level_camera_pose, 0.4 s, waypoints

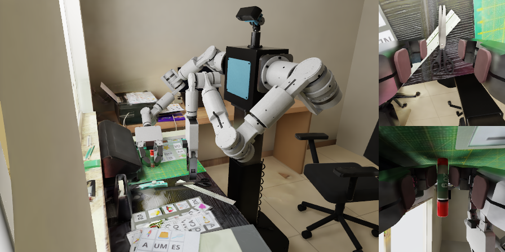R -197 686 1279, 21 40 -89, 98 -2 22, 24. L 9 651 1126, 0 100 0, -9 0 100, 72. Camera 711, 0 34 94, 100 0 0
R451671570521540411598498522024 L502663531500600500491500600072

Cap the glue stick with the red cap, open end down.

R451672570521540411598498522046 L502664532500600500491500600036
